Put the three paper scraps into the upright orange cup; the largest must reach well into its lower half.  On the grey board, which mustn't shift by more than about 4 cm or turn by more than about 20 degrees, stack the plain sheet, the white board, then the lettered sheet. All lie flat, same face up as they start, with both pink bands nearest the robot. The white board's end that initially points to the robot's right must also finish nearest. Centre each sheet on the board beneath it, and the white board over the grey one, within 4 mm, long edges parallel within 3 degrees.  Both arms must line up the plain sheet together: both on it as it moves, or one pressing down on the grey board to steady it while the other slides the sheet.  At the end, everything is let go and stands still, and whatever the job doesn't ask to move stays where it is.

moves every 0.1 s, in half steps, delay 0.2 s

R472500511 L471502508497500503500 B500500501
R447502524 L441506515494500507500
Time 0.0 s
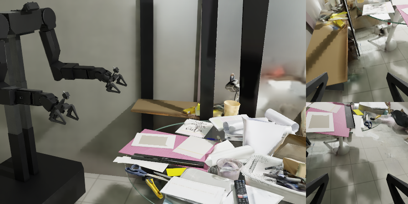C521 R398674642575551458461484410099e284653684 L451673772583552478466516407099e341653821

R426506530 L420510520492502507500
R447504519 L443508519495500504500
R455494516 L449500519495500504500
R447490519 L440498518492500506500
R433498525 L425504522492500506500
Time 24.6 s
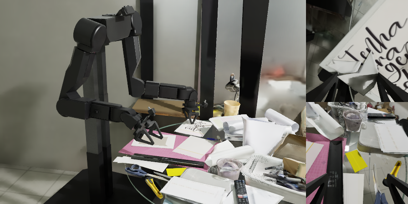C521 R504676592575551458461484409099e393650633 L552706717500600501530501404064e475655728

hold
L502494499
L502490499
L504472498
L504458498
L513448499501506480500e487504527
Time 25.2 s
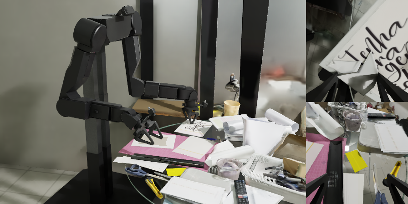C521 R504676592575551458461484409099e393650633 L551705716497600500529501404064e474655729

L517450495502514467500e473506539
L510454503503520464500
L512454497500518463500
L515450494497516462500
L512450493498516464500e472500548
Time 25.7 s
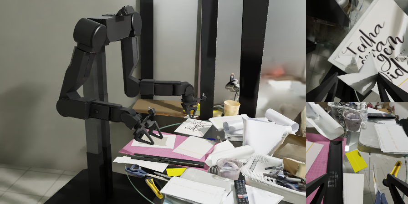C521 R504676592575551458461484409099e393650633 L553696717520598501519497402064e469656736

L512448497500516463500e479498559
L517444499502520462500
L519444492498518464500
L521446489498518464500
L526450494499518466500e497494546
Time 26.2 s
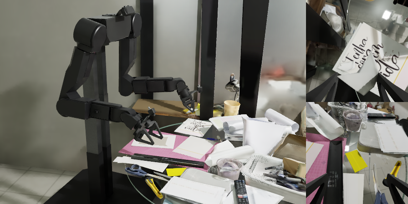C521 R504676592575551458461484409099e393650633 L556687716546589496504494400064e462656745

L528452499499518466500e503492550
L557442502502518467500
L578434500500514470500
L588436498500512474500
L592438497497508477500
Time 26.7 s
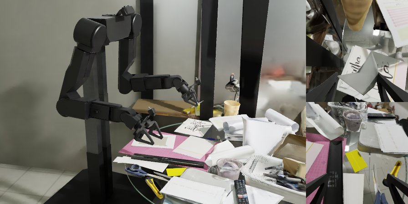C521 R504676592575551458461484409099e393650633 L565675716569571486485496401064e464655755

L582450499499506481500
L552470500498504490500
L556466501499504487500
L567460500499506481500
L580452500497508477500
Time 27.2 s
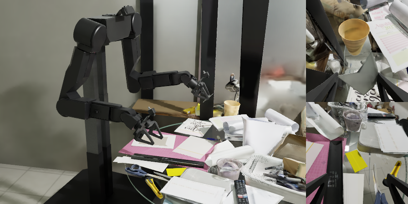C521 R504676592575551458461484409099e393650633 L579666715577561481477498403064e476653759

L584458498498504486500
L582472494
L583474487
L558478489
L546488492
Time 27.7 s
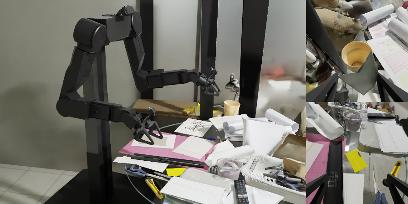C521 R504676592575551458461484409099e393650633 L596660714581554477473500404064e487650759

L542492487
L548488485
L543482483
L533486486
L528488489
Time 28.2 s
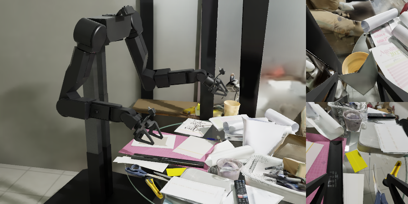C521 R504676592575551458461484409099e393650633 L605660713581554478474500403064e495648756

L528486489
L528482489
L530480488
L528480489
L522482491
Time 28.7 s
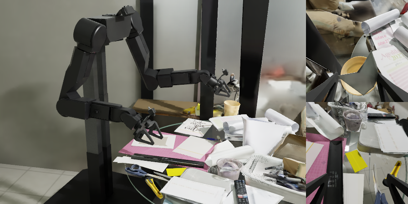C521 R504676592575551458461484409099e393650633 L608661712581554478474500403064e499647755

L517482493
L512482493
L512480493
L512480493
L510484494
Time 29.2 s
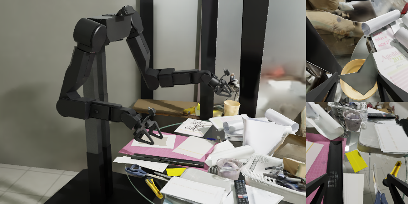C521 R504676592575551458461484409099e393650633 L610661712581554478474500403064e501647754

L506492498
L502498499
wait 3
L501518497
L501534497500502500500
L497544497
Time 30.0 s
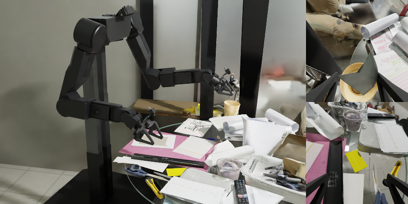C521 R504676592575551458461484409099e393650633 L611659711582553477474500404064e502646754

L496532500
L493526499
L494526496
L492530497
L491532495
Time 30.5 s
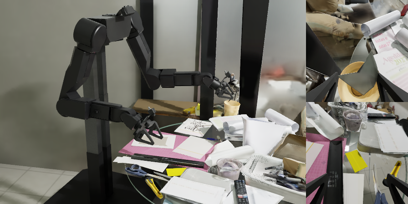C521 R504676592575551458461484409099e393650633 L612664711582552477473500404064e502646754

L491528495
L489530494501502502500
L490528491
L489524494
L489518494
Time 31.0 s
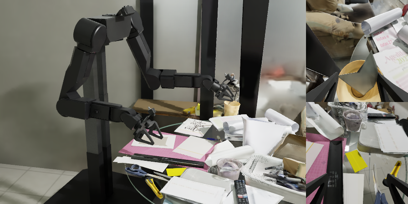C521 R504676592575551458461484409099e393650633 L613668711583551477473500404064e502646754

L489514494
L491512493
L491510493
L492510497
L492510497
L492510497
L494508496
L496504495
L498502494
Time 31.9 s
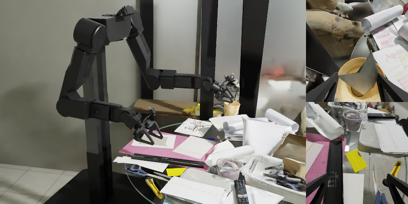C521 R504676592575551458461484409099e393650633 L612670711582552477473500404064e501646754

hold
hold
hold
hold
L500500500500500500514
L500500500500500500511
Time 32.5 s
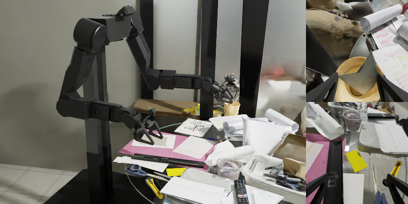C521 R504676592575551458461484409099e393650633 L612670710582552476472500404064e501647754

L500500500500500500506
hold
hold
hold
hold
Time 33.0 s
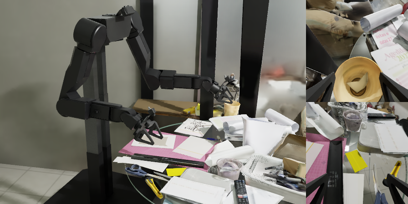C521 R504676592575551458461484409099e393650633 L612670710582552476472500404074e501647754

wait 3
L492476506500500500460
L482454509500500500460
L460444514502504499472
L446446520504508498493
L437458530504510500500
